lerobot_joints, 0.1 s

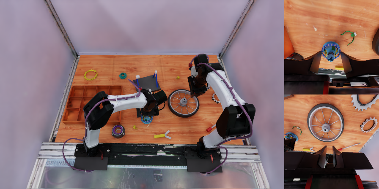R joints 8 89 79 -67 0 0, 285 -263 154, 22 4 -97, 15 -99 -1, 22. L joints -59 111 79 -52 -19 -66, 208 3 41, 32 8 -94, 16 -99 -3, 73. Camera -181 8 936, 51 3 -86, 2 -100 -2
{"right_j1.pos": 8.3, "right_j2.pos": 88.7, "right_j3.pos": 79.4, "right_j4.pos": -67.0, "right_j5.pos": -0.1, "right_j6.pos": -0.2, "right_grip.pos": 25, "left_j1.pos": -58.9, "left_j2.pos": 111.0, "left_j3.pos": 79.0, "left_j4.pos": -51.6, "left_j5.pos": -18.8, "left_j6.pos": -66.5, "left_grip.pos": 83}

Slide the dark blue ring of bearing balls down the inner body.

{"right_j1.pos": 8.3, "right_j2.pos": 88.7, "right_j3.pos": 79.4, "right_j4.pos": -67.0, "right_j5.pos": -0.1, "right_j6.pos": -0.2, "right_grip.pos": 26, "left_j1.pos": -59.0, "left_j2.pos": 111.7, "left_j3.pos": 79.1, "left_j4.pos": -51.6, "left_j5.pos": -18.3, "left_j6.pos": -66.5, "left_grip.pos": 36}
